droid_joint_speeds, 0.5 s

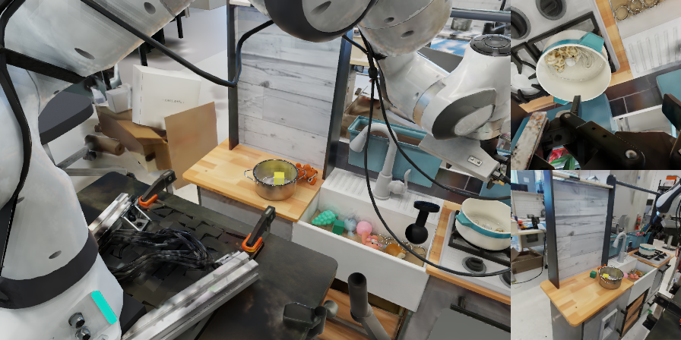R joints -42 57 9 -81 -1 161 -16, 672 -447 172, 36 -14 -92, 36 93 0, 89. Camera -134 -390 663, 69 43 -58, 52 -85 -1

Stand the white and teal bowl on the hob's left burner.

[0.00, 0.00, 0.00, 0.01, 0.00, 0.00, 0.00, 0.00]
